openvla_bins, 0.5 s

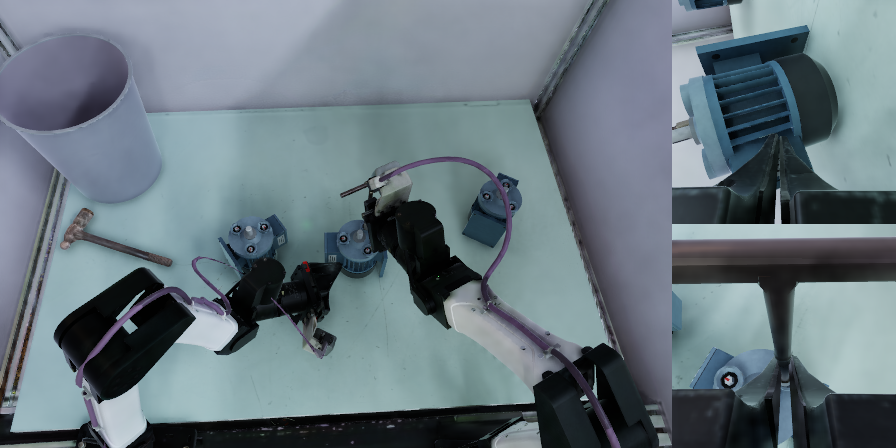R 58 -18 877, -43 -56 71, 89 -40 23, 7. L 0 90 931, 87 -12 48, -35 55 76, 2. Camera 926, 2 -47 -88

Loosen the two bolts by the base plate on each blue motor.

128 131 135 125 131 128 0 128 128 128 128 128 128 5
